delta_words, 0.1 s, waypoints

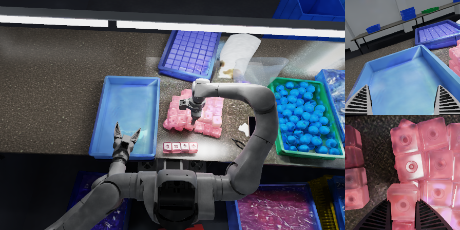R 150 1151 583, 0 100 0, 10 0 100, 44. L -226 1067 497, 3 36 93, 95 30 -14, 119. Camera 1289, 2 88 47, 100 -2 0

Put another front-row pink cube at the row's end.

R right 5 near 10 tipaway 0 close 9
